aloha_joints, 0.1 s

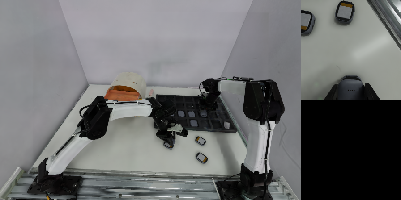R joints 8 121 91 -51 2 10, 437 -345 56, 17 -1 -99, 4 100 0, 43. L joints -59 142 122 -51 31 53, 212 -114 57, -29 -49 -82, -88 48 2, 40. Camera -174 2 672, 75 1 -66, 2 -100 2
[-1.024, 2.484, 2.124, -0.886, 0.537, 0.932, 0.42, 0.135, 2.105, 1.593, -0.884, 0.040, 0.176, 0.45]

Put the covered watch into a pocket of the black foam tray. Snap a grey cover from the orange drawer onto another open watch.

[-1.024, 2.484, 2.124, -0.886, 0.537, 0.932, 0.37, 0.136, 2.123, 1.574, -0.840, 0.038, 0.172, 0.35]
